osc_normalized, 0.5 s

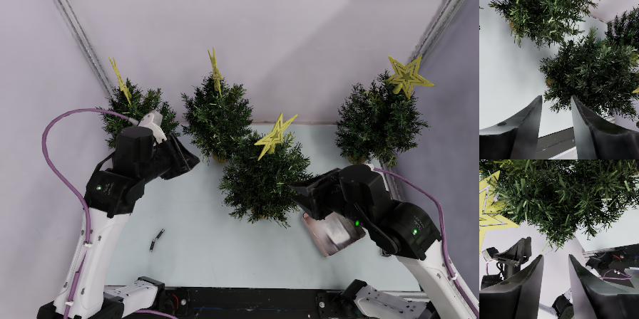R 213 -97 389, 66 46 -60, -52 -29 -80, 34. L 299 176 388, 76 -36 -54, -1 -83 55, 37. Camera -82 33 980, 55 2 -84, 2 -100 -1

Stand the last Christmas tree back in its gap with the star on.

[0.010, 0.005, -0.003, 0.016, 0.019, -0.016, 0.20, 0.000, 0.000, 0.000, 0.000, 0.000, 0.000, 0.16]
